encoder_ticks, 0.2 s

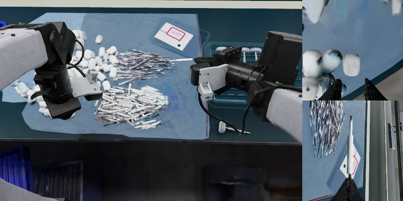R joints -10 88 39 10 -48 -101, 379 -118 114, 64 64 -42, 52 4 85, 1. L joints 3 99 63 -61 -12 59, 262 230 39, -13 21 -97, -84 -54 0, 28. Camera 60 -10 557, 42 2 -91, 2 -100 -1
1939,3048,2492,2165,1498,901,1,2080,3175,2761,1359,1906,2720,28

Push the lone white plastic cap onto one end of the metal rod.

1939,3048,2492,2165,1498,901,0,2079,3184,2750,1370,1896,2718,27
